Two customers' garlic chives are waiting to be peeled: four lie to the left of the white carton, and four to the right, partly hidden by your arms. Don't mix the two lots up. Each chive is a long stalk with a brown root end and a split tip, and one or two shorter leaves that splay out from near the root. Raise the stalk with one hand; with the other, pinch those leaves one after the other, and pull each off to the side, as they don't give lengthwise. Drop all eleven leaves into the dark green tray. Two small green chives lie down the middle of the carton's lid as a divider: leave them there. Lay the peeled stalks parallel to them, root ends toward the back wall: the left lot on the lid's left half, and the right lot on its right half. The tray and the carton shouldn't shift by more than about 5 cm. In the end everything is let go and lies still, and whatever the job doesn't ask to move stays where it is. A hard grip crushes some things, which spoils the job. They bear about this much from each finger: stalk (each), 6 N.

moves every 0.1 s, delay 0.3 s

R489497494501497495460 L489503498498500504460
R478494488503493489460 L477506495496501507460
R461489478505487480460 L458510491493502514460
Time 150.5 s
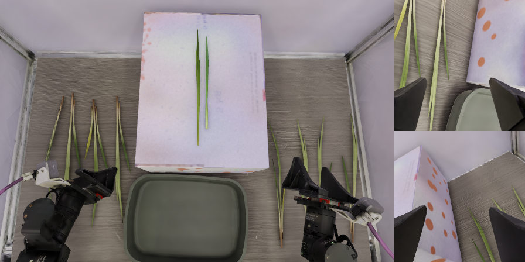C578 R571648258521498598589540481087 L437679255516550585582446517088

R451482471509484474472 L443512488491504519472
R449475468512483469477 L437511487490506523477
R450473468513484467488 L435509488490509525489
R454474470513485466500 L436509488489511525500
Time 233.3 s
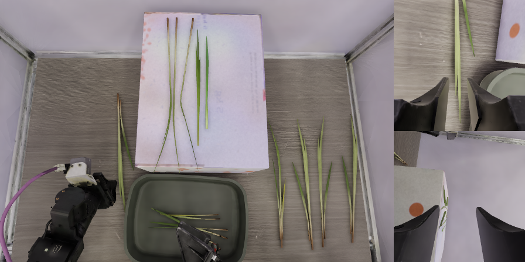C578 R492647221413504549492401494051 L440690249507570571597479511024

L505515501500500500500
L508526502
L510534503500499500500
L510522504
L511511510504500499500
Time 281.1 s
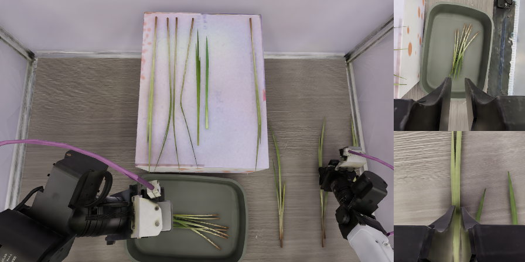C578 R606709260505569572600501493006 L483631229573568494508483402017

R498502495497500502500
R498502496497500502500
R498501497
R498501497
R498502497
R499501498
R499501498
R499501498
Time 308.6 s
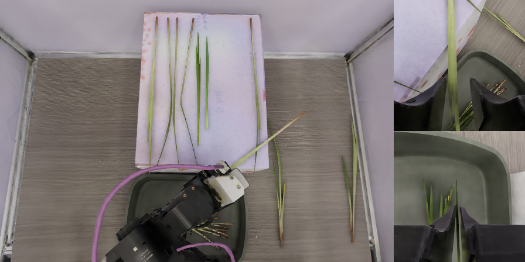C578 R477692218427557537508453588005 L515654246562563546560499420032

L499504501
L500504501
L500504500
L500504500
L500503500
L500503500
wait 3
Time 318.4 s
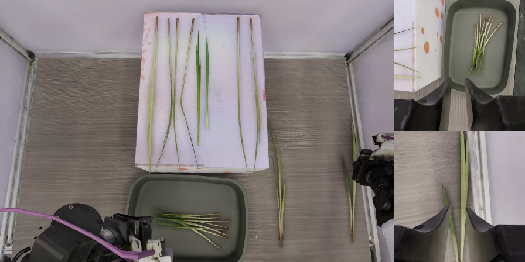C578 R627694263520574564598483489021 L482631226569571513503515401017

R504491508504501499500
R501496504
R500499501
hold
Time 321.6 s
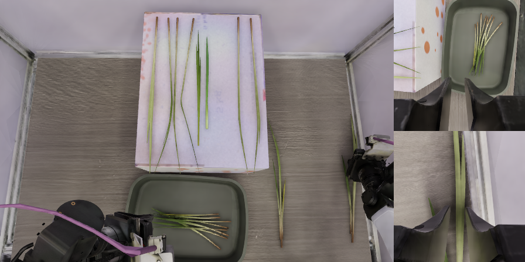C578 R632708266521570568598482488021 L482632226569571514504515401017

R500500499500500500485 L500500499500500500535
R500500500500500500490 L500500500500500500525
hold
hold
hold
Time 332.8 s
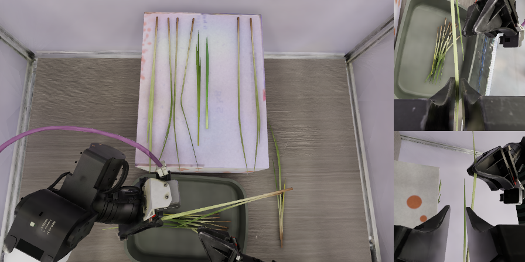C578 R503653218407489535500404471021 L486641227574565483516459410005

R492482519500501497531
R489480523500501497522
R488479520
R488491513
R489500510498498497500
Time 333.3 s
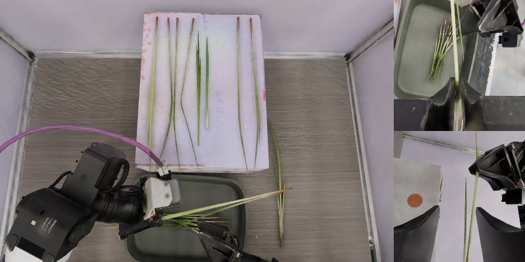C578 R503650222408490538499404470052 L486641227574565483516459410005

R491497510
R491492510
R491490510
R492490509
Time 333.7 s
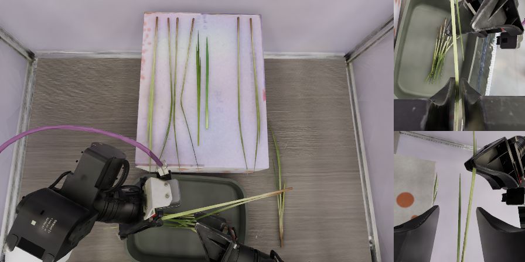C578 R501649225408492537497404471052 L486641227574565483516459410005

R493491507
R495491504
R495492503
R496492502
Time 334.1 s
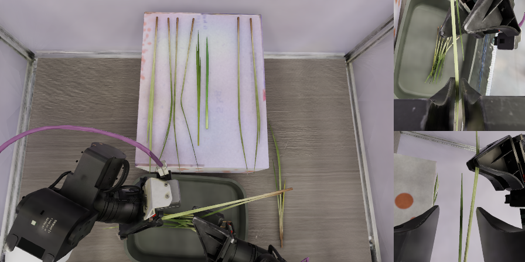C578 R500649228408492537497404471052 L486641227574565483516459410005

R496492503
R496492503
R496493502
R497498501
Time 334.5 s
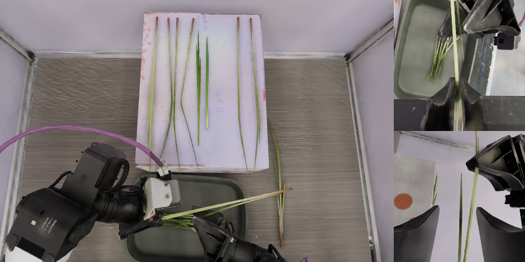C578 R500648228407492537497404471052 L486641227574565483516459410005

R499503501
R499504500
R500502500
hold
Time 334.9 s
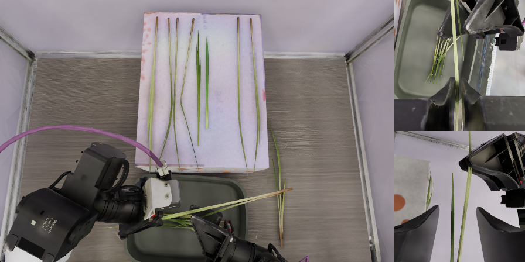C578 R499646228407491537498404471052 L486641227574565483516459410005

hold
hold
hold
R500500498500500500460
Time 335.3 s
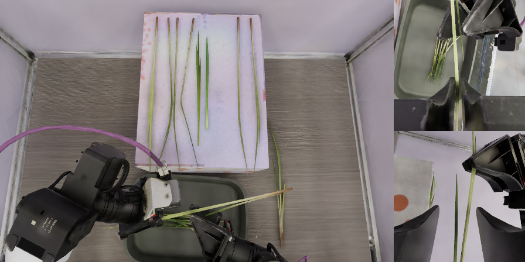C578 R499647229407492537497404471052 L486641227574565483516459410005

R500501496500500500460
R500501496500500500465
R501506498499501499490 L501497498
R500507499499501498493 L501497498
R500510500498501497500 L501497498
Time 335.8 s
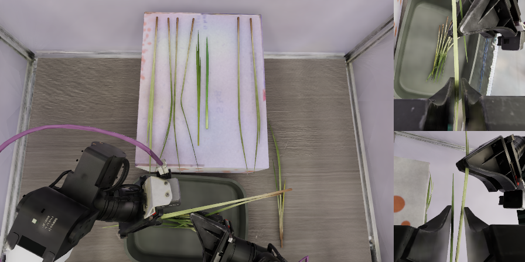C578 R499645228407490535499405470013 L485642228573566484517459410006

R501514497498499495500 L501497498
R501518494499497493500 L501497498
R503537484494499493500 L501497498
R505555475490500493500 L501497498
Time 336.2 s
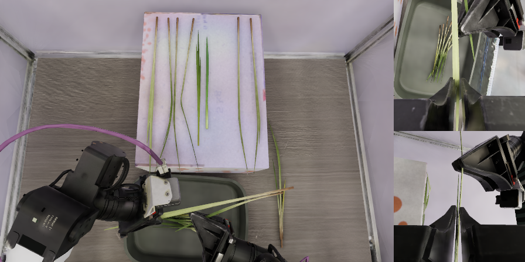C578 R499645228407489535500405469005 L485642228573566484517459410006

R497566477478504492500 L511494508501494497500
R488558485469508494500 L520491519501489495500
R483541500464514497500 L537487538501479492500
R483540508460518497500 L551485552501471489500
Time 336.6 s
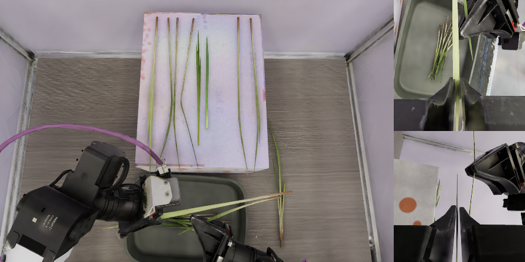C578 R497659220406501533492402481004 L486642228574565485518459411006

R482538511458520497500 L560486564501463489500
R483540509457519497500 L563489573500457490500
R483543506456519496500 L559497576497452493500
R484545504456518496500 L554504577495449494500
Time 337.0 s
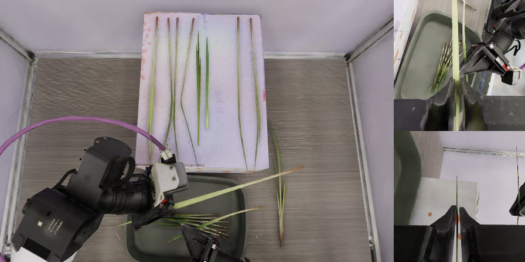C578 R491669218409516539488402513004 L497636236581558499529457414006

R482546501455517495500 L546505573495447495500
R482547498455516495500 L539499568498446493500
R483543496459515496500 L532496562501446493500
R485540494462513497500 L526497557501445492500
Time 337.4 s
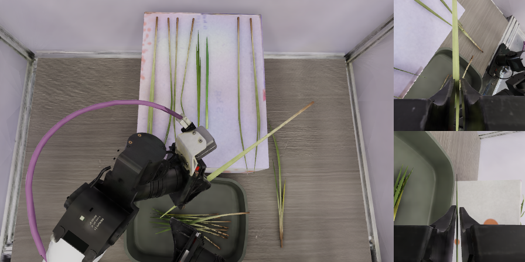C578 R484679220417537542489416553004 L513638251578557525556451433006

R490533494469510497500 L520505558501446492500
R491526495475508498500 L515513560500446493500
R495515496484505500500 L507522565499457494500
R497508497490503501500 L501527568498467496500
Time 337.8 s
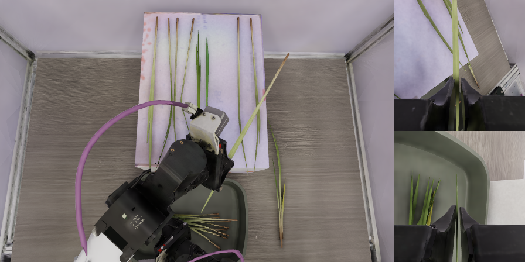C578 R478690219425555536494440580004 L523639261564556552576447463006

R499503498495501501500 L495526558499477498500
R498500499497500501500 L492520550500483499500
R498499501 L488512535501486500500
R497498501 L491505523502489500500
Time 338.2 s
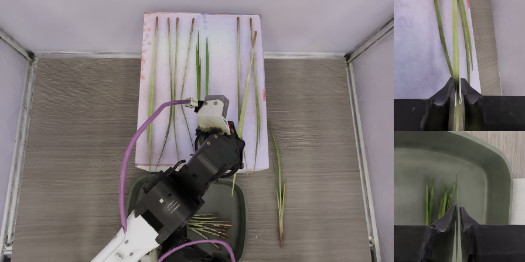C578 R477694218427560532498451587004 L528646275550557565581443488006

R497498502 L493502516503491501500
R498498501 L493502515503491501500
L493503515503492501500
L493503515503492501500
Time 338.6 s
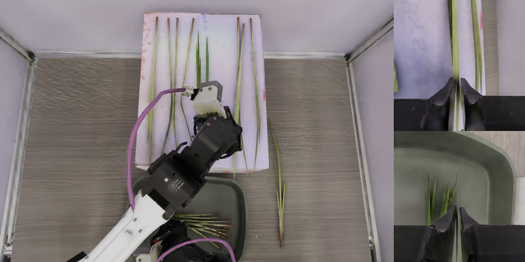C578 R477694218427561531498452588004 L527649280547558566581442493006

L494503514503492501500
L496503512503494501500
L497501510503495501500
L498499507502497500500
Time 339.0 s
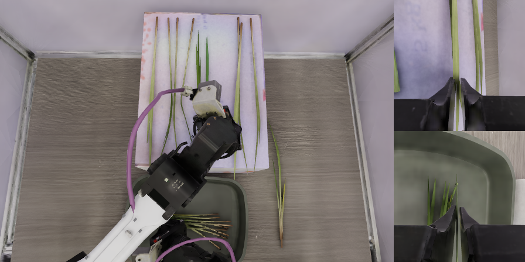C578 R477694218427561531498453588004 L526649281545558568582443495006

L499498504
L500497501
L501497500
L501498500
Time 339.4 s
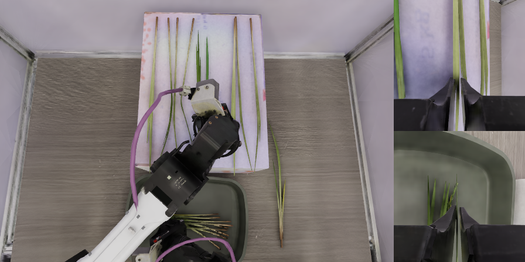C578 R477694218427561531498453588004 L525650284541557571583444498006

L500498499
hold
hold
hold
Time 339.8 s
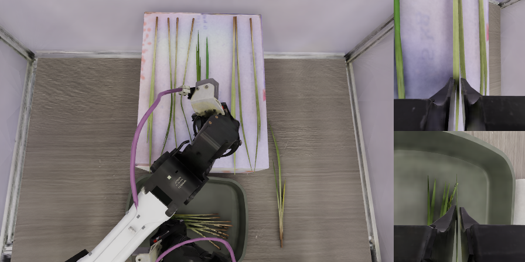C578 R477694218427561531498453588004 L525650284541557571582443497006

hold
L501499498
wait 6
R499498500500500500518 L499497500501500500514
R499497500500500500518 L498495500502500500511
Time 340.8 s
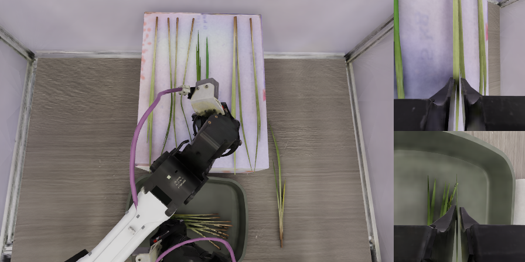C578 R477694218427561531498453588004 L525650284542557571582443497006

R499482500500500500514 L495482499505500500509
R499468500 L491470498509500500500
R518469505497505503500 L486458492512500500500
R539474508493510507500 L482446487516500501500
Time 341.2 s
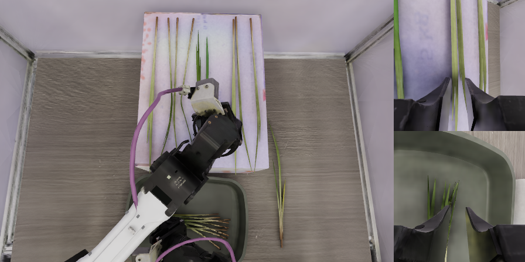C578 R477694218427561531498453588021 L526650284542557571582443497017

R565484512488517510500 L476453477516507504500
R580496511483521511500 L473466472516514509500
R584503508479522512500 L470485463514523515500
R582505506477522514500 L471493458514530518500
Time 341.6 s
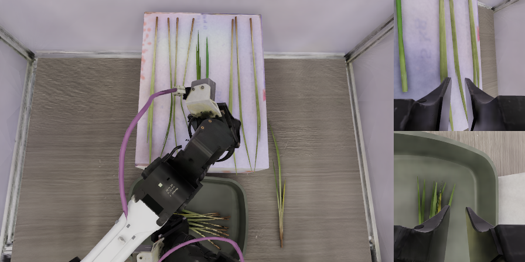C578 R483684223425556536509454589021 L522639281543549575581442491017

R580506504476521515500 L470497456514535520500
R578508501476520515500 L470496454515538520500
R576510498475519516500 L472495453516540520500
R574512496474518516500 L473500450515540521500
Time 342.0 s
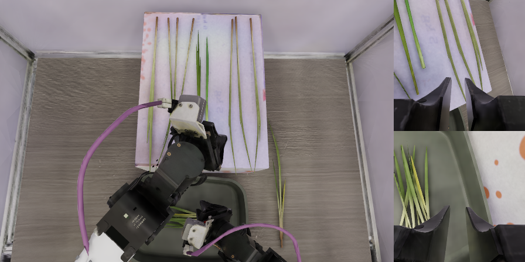C578 R510681231429551549539471587021 L512635270553548570584456468017

R571514497473517517500 L472506448513541523500
R567516497472516519500 L470511446511541524500
R560517502471517521500 L468514445510541525500
R553514510472517523500 L467516443510541526500
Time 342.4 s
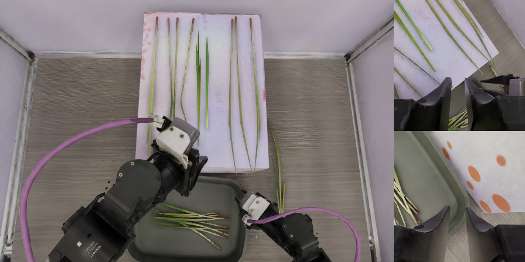C578 R541680240439549562569496572021 L502629257569547556570479432017

R544508520475519524500 L466515440509541525500
R538506526477520525500 L466512439509541524500
R532506530478521524500 L467507443509538521500
R529506534478523524500 L468505447508535519500
